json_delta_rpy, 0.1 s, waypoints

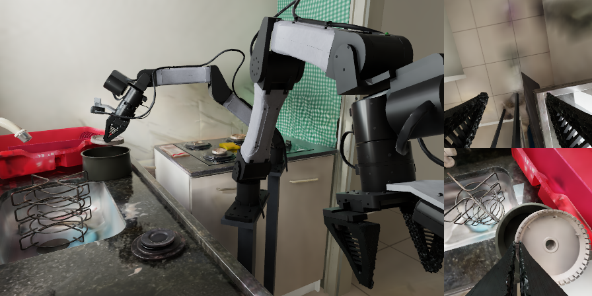R 522 116 140, 48 32 -82, 55 -84 0, 7. L -274 573 137, -19 26 -95, 80 60 0, 94. Camera -186 922 348, 33 -91 -23, -94 -34 0

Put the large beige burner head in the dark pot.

{"right": {"position": {"x": 5.1, "y": 4.1, "z": -30.0}, "rotation": {"roll": -1.6, "pitch": 2.8, "yaw": 0.2}, "grip": 0.00}, "left": {"position": {"x": 0.3, "y": -0.3, "z": 0.4}, "rotation": {"roll": 0.3, "pitch": -0.2, "yaw": -0.4}, "grip": 1.00}}
